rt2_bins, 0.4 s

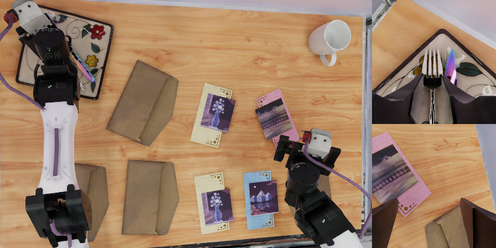R 379 -255 138, 73 -45 -51, -21 -87 45, 86. L 664 426 42, 72 46 -51, 54 -84 2, 25. Camera 448 204 857, -2 -18 -98, 1 -98 18

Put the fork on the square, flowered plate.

0 135 156 115 212 158 156 50 126 128 152 128 126 127 139
